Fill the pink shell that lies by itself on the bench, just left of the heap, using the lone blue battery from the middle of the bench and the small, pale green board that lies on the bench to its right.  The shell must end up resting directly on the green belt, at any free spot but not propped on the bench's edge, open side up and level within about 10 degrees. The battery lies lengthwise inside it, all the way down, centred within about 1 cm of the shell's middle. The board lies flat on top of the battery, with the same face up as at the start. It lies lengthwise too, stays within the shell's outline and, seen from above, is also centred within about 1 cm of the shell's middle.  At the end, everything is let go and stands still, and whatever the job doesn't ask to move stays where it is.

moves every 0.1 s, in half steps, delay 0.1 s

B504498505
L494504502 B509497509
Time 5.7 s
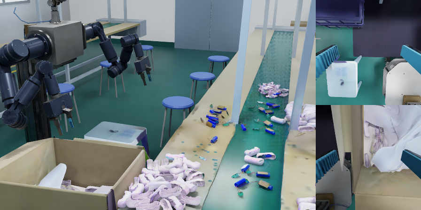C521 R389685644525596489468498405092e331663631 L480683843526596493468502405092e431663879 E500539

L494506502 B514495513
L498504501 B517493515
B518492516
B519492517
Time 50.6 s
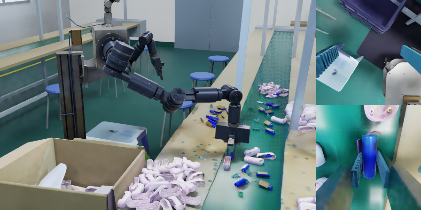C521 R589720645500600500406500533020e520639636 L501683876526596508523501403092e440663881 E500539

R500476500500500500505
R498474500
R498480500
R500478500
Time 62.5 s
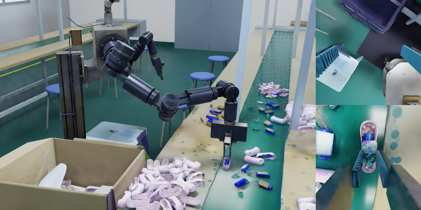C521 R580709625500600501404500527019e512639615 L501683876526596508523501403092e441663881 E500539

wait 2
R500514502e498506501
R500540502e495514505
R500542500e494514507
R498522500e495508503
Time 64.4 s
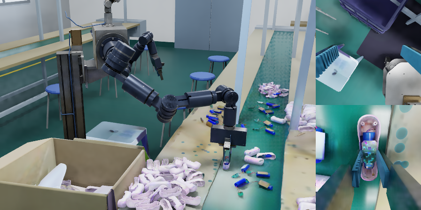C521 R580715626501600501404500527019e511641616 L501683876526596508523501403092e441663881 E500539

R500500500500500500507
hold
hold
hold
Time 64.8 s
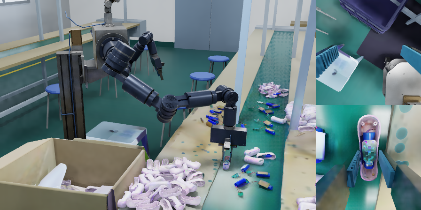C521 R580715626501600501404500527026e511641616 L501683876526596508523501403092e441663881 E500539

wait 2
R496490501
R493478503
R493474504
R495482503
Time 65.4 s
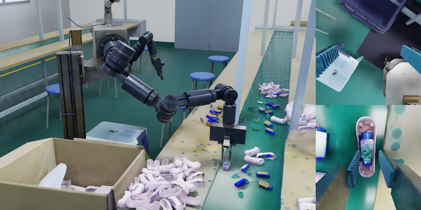C521 R579712626501600501404500527026e511641615 L501683876526596508523501403092e441663881 E500539

R490486506500500500507
R484484508500500500507
R481484510
R481484510
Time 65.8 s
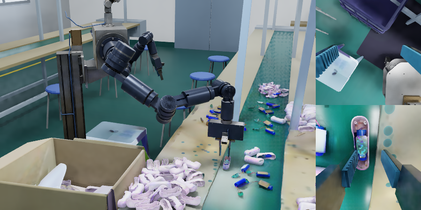C521 R576708628501600501404501527033e509641613 L501683876526596508523501403092e441663881 E500539

R481482510
R481482510
R483484510
R488490505
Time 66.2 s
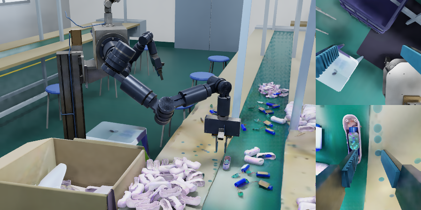C521 R573705630501600501404501527033e507641612 L501683876526596508523501403092e441663881 E500539

R488492505
R483488510
R481486512
R483488510
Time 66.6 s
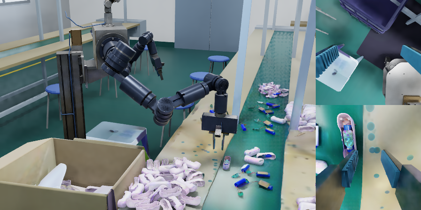C521 R570702632501600501404501527033e506642611 L501683876526596508523501403092e441663881 E500539

R491494504
hold
hold
hold
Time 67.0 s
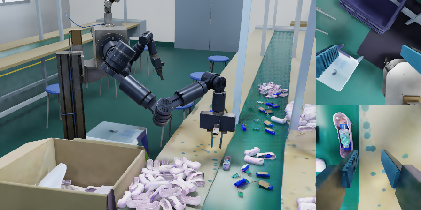C521 R568700633501600501404501527033e505642610 L501683876526596508523501403092e441663881 E500539

hold
hold
hold
hold
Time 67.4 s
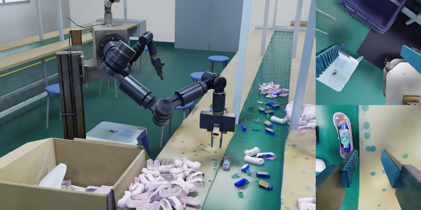C521 R568700633501600501404501527033e505642610 L501683876526596508523501403092e441663881 E500539

hold
hold
hold
hold
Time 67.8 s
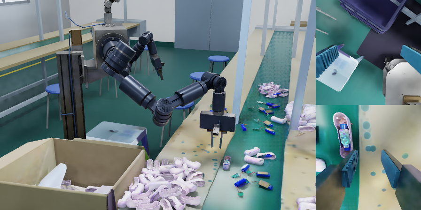C521 R568700633501600501404501527033e505642610 L501683876526596508523501403092e441663881 E500539

hold
hold
hold
hold
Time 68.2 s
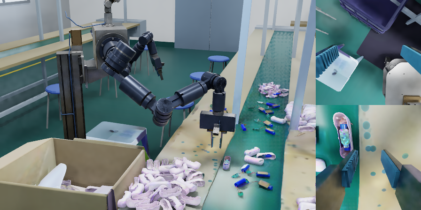C521 R568700633501600501404501527033e505642610 L501683876526596508523501403092e441663881 E500539

done
